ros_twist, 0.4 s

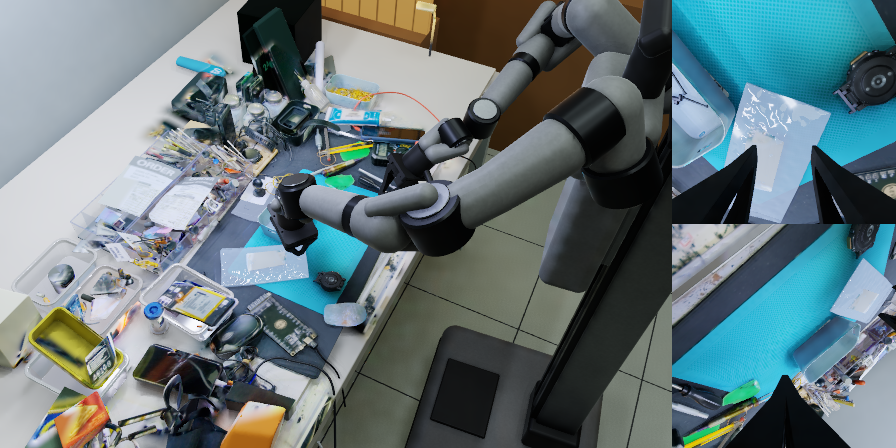R 369 -8 102, 54 31 -79, 40 72 56, 0. L 494 162 71, 2 -13 -99, -73 67 -11, 39. Camera 117 905 1068, 24 -62 -75, -93 -37 1

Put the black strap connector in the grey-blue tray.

right_twist: {linear: {x: 0.000, y: 0.000, z: 0.000}, angular: {x: 0.00, y: 0.00, z: 0.00}}
right_gripper: {position: 0.000}
left_twist: {linear: {x: -0.040, y: 0.015, z: -0.014}, angular: {x: 0.09, y: 0.02, z: -0.71}}
left_gripper: {position: 0.039}
